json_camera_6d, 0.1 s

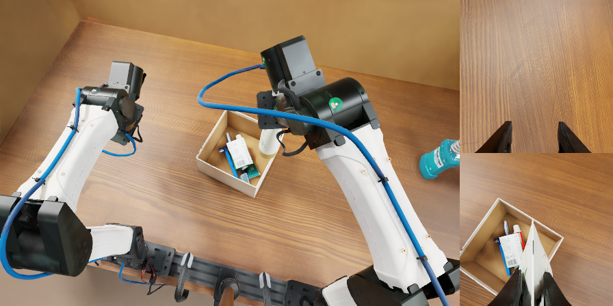R 96 -91 596, -3 -18 98, 100 -8 2, 15. L -278 -70 762, -36 6 93, 37 -91 20, 34. Camera 832, 0 -42 -91
{"right": {"position": [0.096, -0.091, 0.596], "rotation": [-0.071, -0.981, -0.182, 0.997, -0.076, 0.021], "gripper": 0.015}, "left": {"position": [-0.278, -0.070, 0.762], "rotation": [-0.857, -0.416, -0.304, 0.369, -0.908, 0.200], "gripper": 0.034}}

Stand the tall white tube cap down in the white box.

{"right": {"position": [0.061, -0.101, 0.579], "rotation": [-0.029, -0.969, -0.247, 0.999, -0.032, 0.008], "gripper": 0.000}, "left": {"position": [-0.277, -0.070, 0.762], "rotation": [-0.856, -0.417, -0.304, 0.370, -0.907, 0.202], "gripper": 0.035}}
